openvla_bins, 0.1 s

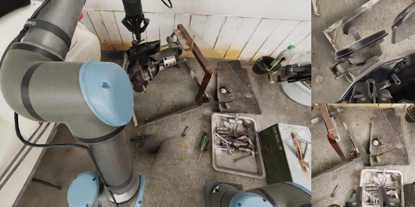R 396 -75 395, 11 2 99, 99 7 -11, 26. L -87 -339 665, 6 49 87, 98 14 -15, 8. Camera 943, -6 -49 -87

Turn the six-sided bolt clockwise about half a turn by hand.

128 128 128 128 128 128 76 128 128 128 130 143 155 0
